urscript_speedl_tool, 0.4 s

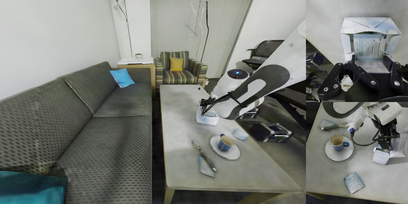R 394 416 553, 14 87 47, -96 1 28, 72. Camera 521, -1 54 84, 100 2 0

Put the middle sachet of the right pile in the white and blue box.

speedl(in_tool([0.004, -0.001, 0.003, 0.00, 0.00, 0.00]), a=5)
rq_move(70)
